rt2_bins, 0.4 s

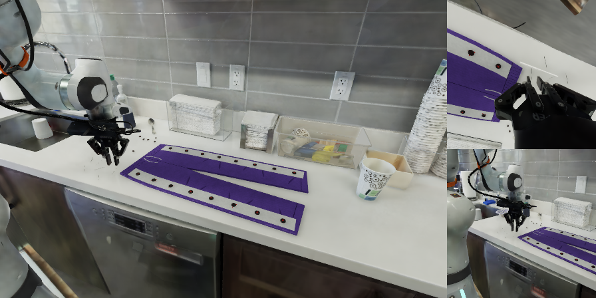R 396 240 40, -3 1 -100, -54 84 2, 24. Camera 28 -467 481, 74 47 -49, 55 -84 1

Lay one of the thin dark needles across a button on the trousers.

0 128 128 123 128 127 127 186
